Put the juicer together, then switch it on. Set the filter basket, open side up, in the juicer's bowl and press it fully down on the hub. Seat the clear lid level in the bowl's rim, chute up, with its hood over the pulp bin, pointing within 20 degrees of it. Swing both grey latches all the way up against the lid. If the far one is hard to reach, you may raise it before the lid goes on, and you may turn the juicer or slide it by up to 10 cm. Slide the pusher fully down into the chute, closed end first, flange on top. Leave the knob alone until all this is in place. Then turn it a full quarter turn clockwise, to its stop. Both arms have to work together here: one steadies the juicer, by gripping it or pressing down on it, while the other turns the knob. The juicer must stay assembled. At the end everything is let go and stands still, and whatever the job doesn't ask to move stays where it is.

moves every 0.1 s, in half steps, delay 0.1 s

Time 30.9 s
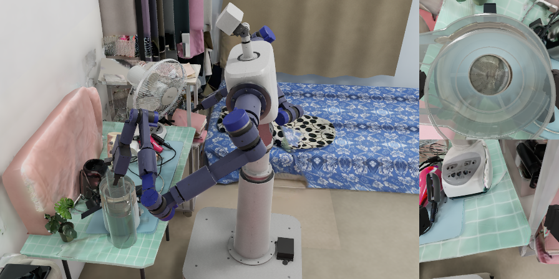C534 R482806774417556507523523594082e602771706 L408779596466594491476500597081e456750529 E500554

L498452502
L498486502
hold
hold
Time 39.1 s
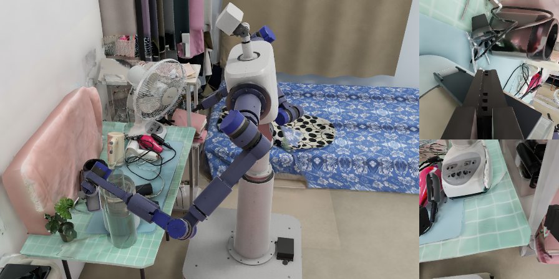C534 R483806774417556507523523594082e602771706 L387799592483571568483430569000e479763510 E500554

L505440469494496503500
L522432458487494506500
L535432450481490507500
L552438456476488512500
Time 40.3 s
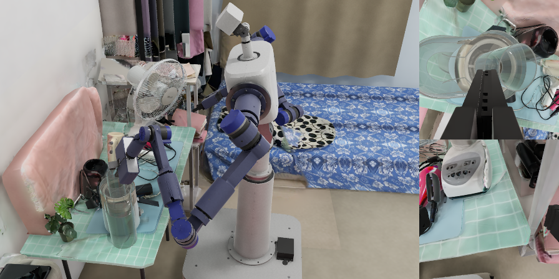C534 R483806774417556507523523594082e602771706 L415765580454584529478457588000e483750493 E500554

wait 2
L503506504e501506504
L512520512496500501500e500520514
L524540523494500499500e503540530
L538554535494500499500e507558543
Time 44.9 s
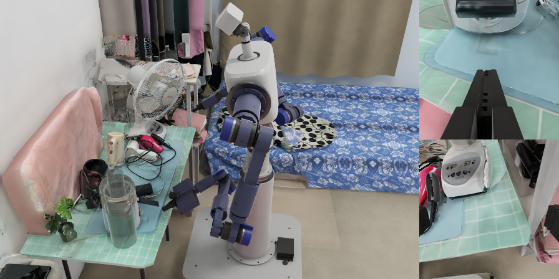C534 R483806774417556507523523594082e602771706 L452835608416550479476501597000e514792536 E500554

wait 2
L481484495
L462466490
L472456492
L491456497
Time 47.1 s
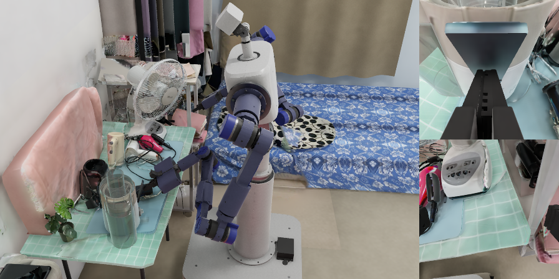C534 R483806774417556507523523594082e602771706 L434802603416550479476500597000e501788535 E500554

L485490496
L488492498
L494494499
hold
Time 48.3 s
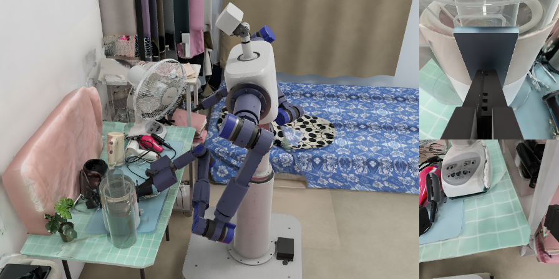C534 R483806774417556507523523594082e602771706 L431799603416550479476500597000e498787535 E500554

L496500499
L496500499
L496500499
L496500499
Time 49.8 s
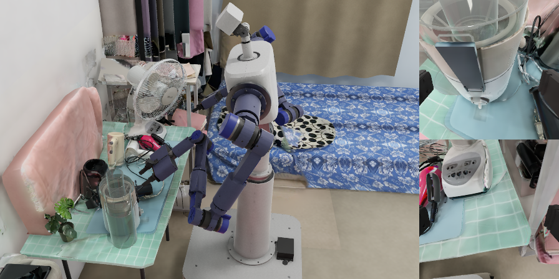C534 R482806774417556507523523594082e602771706 L432793609421557476473502596074e495788548 E500554

L491452576502492471500e479482645
L495470547502494484500e495490590
L501492518
hold
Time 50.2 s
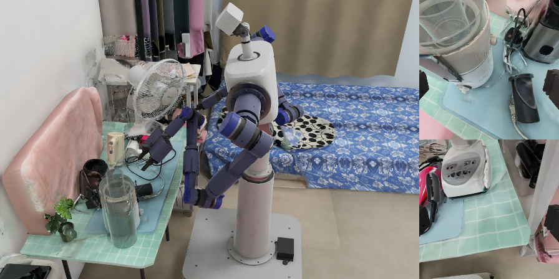C534 R483806774417556507523523594082e602771706 L431785623433570474469506595081e489785573 E500554

hold
hold
L496504503e498498500
L483514511497500494500e489494508
L469528521496500488500e479486519
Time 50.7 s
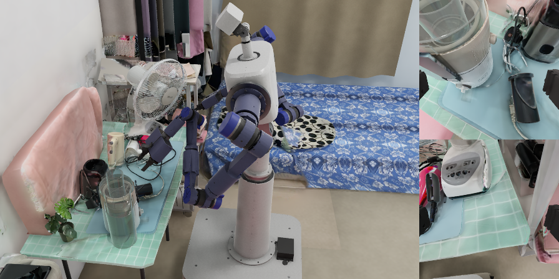C534 R483806774417556507523523594082e602771706 L430786623434571474469507595081e488785574 E500554

L458540531495498483500e470478527
L451550536494496477500e463472536
L449556536494494473500e460466541
L451560536497492468500e458460543
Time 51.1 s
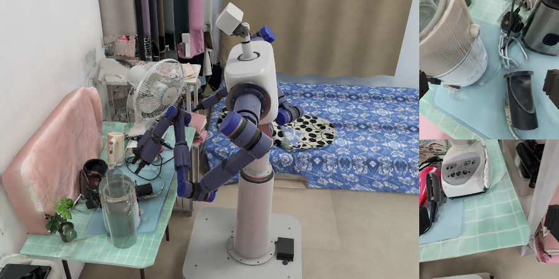C534 R483806774417556507523523594082e602771706 L421796629446578469469516594081e482780579 E500554

L457560535501490465500e458456545
L469558533503488465500e460454543
L479552532505488465500e464454542
L488544528507486467500e468454539
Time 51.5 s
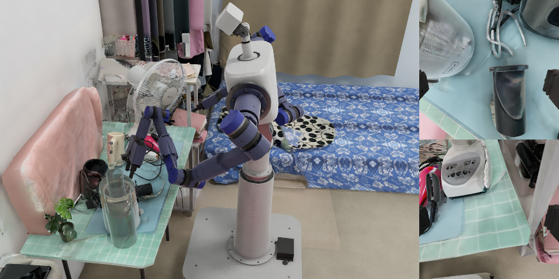C534 R483806774417556507523523594082e602771706 L413809636470589466467524591081e474771588 E500554

L496534527509486468500e473458534
L502526524508488474500e478464530
L505518519505490481500e485472522
L504508512504494489500e492484513
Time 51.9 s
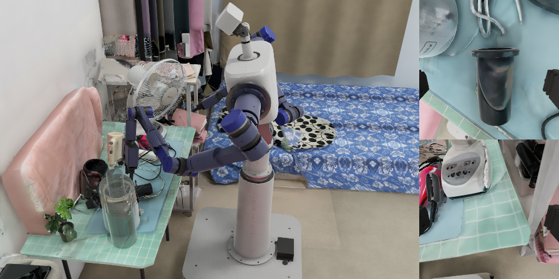C534 R483806774417556507523523594082e602771706 L413816641493595469463526589081e469764594 E500554

L501502506e497494505
hold
hold
hold
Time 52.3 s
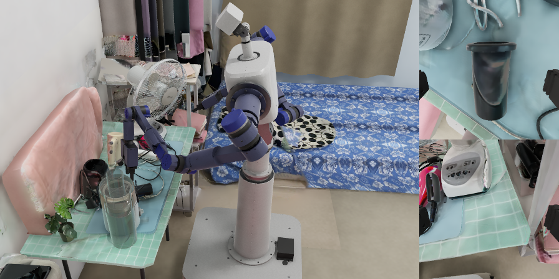C534 R483806774417556507523523594082e602771706 L413817642497596471462526589081e468763595 E500554

hold
L495528495502502500500e505510491
L483588480509504503500e517536467
L479632467513508504500e529554449
L487612468511506504500e527546453
L497552482e515522477
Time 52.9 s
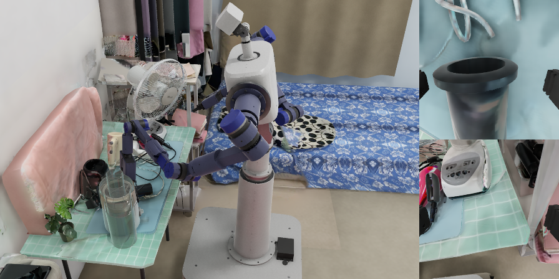C534 R483806774417556507524523594082e602771706 L409835639493597478465519592081e471768590 E500554

L501512494
hold
hold
hold
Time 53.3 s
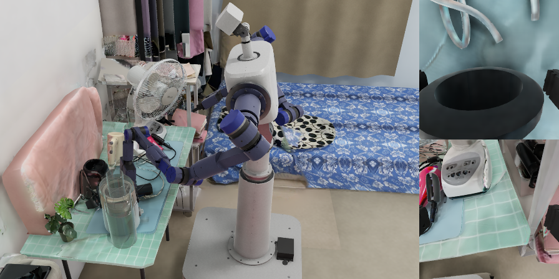C534 R483806774417556507523523594082e602771706 L409839637492597479465517592081e473771587 E500554

hold
L500500500500500500469
L500500500500500500469
L500500500500500500480
L500500500500500500488
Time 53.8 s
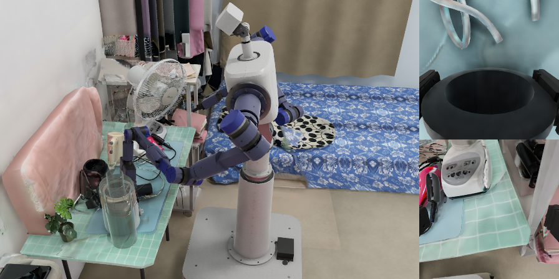C534 R483806774417556507523523594082e602771706 L409839637492597479465517592062e473771587 E500554

L500500500500500500488
L500500500500500500488
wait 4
L500458500501502504490
L500416500499504508490
L498408498501508518490
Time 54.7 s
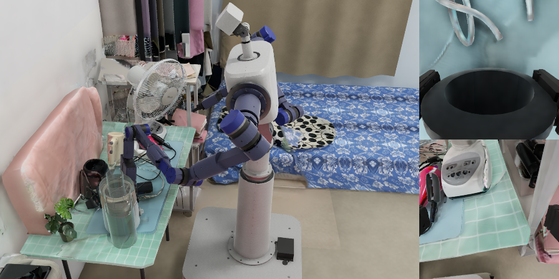C534 R483806774417556507523523594082e602771706 L410833637490597479466517593062e473771586 E500554

L496414501502510526490
L498420500501512532490
L498420498501512534490
L500422498501512534490
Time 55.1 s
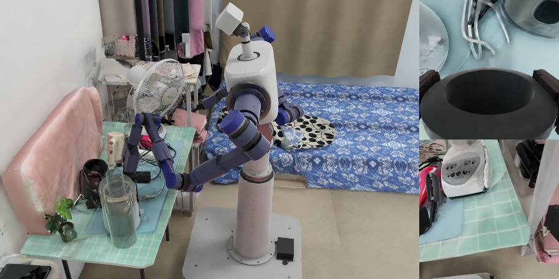C534 R483806774417556507523523594082e602771706 L408814638469593482471509595062e473773580 E500554

L500422498501514534490
L498422498501514534490
L498420498501514534490
L498420500501514534490
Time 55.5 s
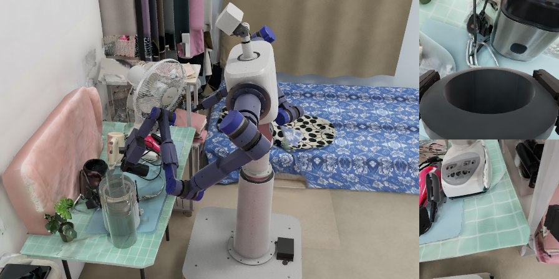C534 R483806774417556507523523594082e602771706 L408796638445582487479501598062e473775573 E500554

L498420498501514534490
L498420498501514534490
L496420501501512534490
L496418501499512535490
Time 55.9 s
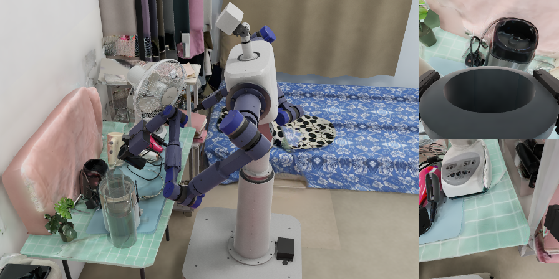C534 R483806774417556507523523594082e602771706 L408779638425566495490497599062e471774567 E500554

L498418498500514536490
L499422492502514536490
L498426484501514534490
L497436466501514534490
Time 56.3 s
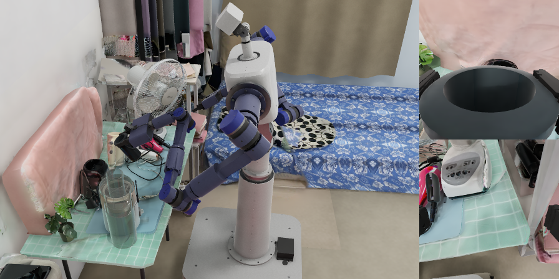C534 R483806774417556507524523594082e602771706 L407762637410544503501495600062e468772558 E500554

L498446450501514534490
L498452438501512534490
L497456432499512535490
L499458429499514535490
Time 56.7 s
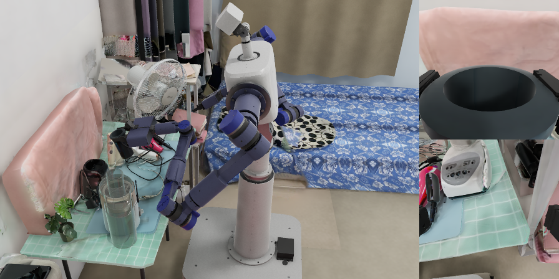C534 R483806774417556507524523594082e602771706 L407751629403522512512495599062e469770541 E500554

L499458427501512534490
L499478458499506520490
L500496486
hold
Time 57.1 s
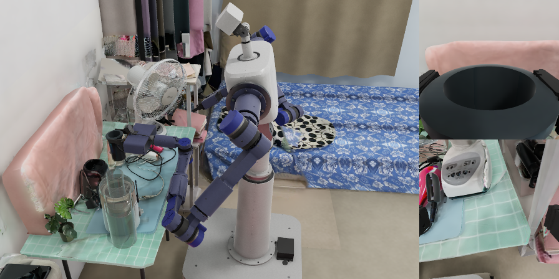C534 R483806774417556507523523594082e602771706 L407743616402501520520499598062e475765517 E500554

hold
hold
L498502488e508496483
L494504458503500506490e526484445
L493508426504502512490e549466408
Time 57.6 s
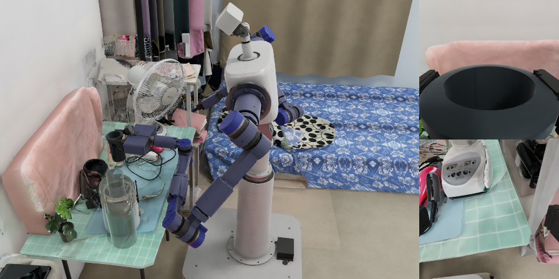C534 R483806774417556507523523594082e602771706 L407743614402500520520499598062e477764514 E500554

L497512413500504512490e562452391
L504512422495504509490e560450404
L506508448495504505490e541462437
L503504477e518482473
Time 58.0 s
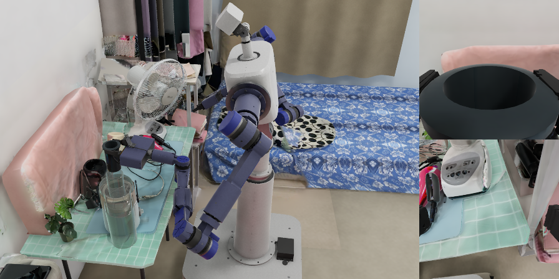C534 R483806774417556507524523594082e602771706 L407745599403493524524500597062e487756497 E500554

L499502494
hold
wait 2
R498514474496492499500e500500500
R491544402481472497500e502500502
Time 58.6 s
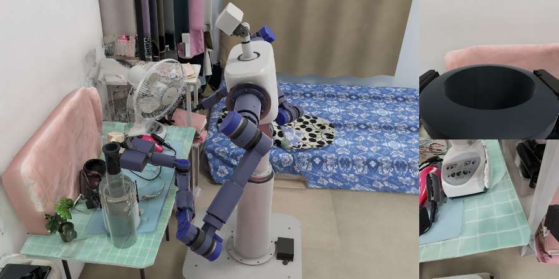C534 R483806773417556506522523595082e602771706 L407745597403493524524501597062e489754493 E500554

R492568313465446497500e507500503
R507562242454426503500e509500503
R532532208447416512500e509498503
R560490214444418521500e509498503
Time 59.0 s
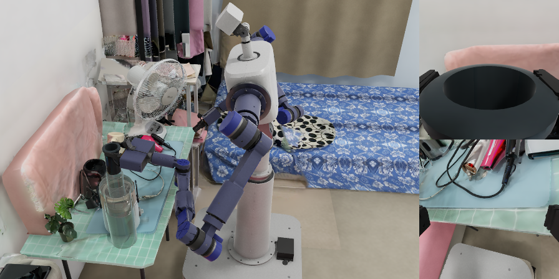C534 R483818730425550456481548586082e603771706 L407745597403493524524501597062e489754493 E500554

R576456256447428526500e508498501
R576444319455444525500e506500501
R551458395470468517500e504500501
R521482462489488506500e502500500
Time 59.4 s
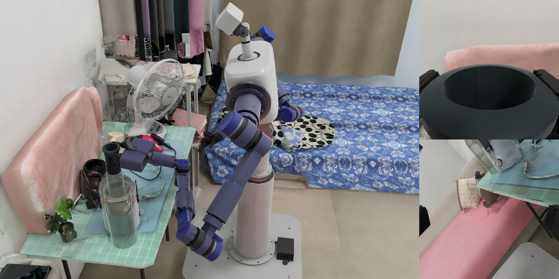C534 R497810685451516414439564547082e604771706 L407745597403493524524501597062e489754493 E500554

R505498493
hold
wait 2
R487500496e494506503
R454498479501498504500e476524514
